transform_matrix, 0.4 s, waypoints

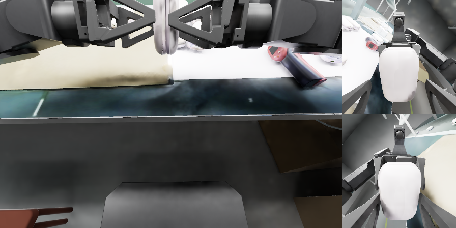R 464 10 142, 1 100 -1, 77 -2 -64, 57. L 467 51 142, -1 -100 0, -77 1 64, 80. Base. Camera 219 23 279, 50 -2 -86, -1 -100 1
right matrix: 0.641 0.767 0.014 0.464 -0.002 -0.016 1.000 0.010 0.768 -0.641 -0.009 0.142; gripper: 0.057
left matrix: 0.640 -0.768 -0.008 0.467 -0.002 0.009 -1.000 0.051 0.768 0.640 0.004 0.142; gripper: 0.080
base: 0.000 0.000 0.000

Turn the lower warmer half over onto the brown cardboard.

right matrix: 0.641 0.767 0.015 0.464 -0.002 -0.017 1.000 0.010 0.768 -0.641 -0.009 0.142; gripper: 0.015
left matrix: 0.643 -0.766 -0.004 0.468 -0.001 0.005 -1.000 0.042 0.766 0.643 0.003 0.141; gripper: 0.082
